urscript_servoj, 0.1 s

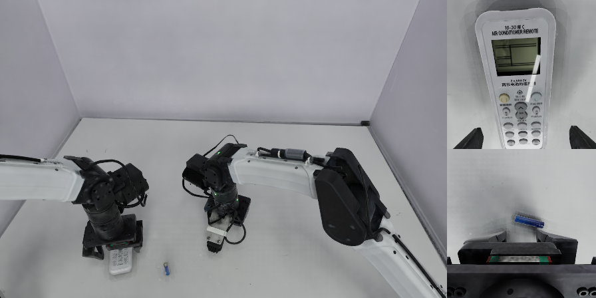R joints 56 144 123 -68 14 -104, 307 -21 15, 19 -12 -97, -36 -93 5, 44. L joints -40 90 50 -49 1 -53, 194 237 40, 0 -1 -100, 20 -98 1, 76. Camera -165 1 671, 76 0 -66, 1 -100 2
servoj([0.9707, 2.5170, 2.1426, -1.1885, 0.2388, -1.8096]) # right
rq_move(136) # right
servoj([-0.7006, 1.5739, 0.8787, -0.8536, 0.0091, -0.9226]) # left
rq_move(51) # left

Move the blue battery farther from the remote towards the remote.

servoj([0.9698, 2.4896, 2.0797, -1.1236, 0.2593, -1.7843]) # right
servoj([-0.6986, 1.6213, 0.8526, -0.7966, 0.0074, -0.9281]) # left
rq_move(49) # left
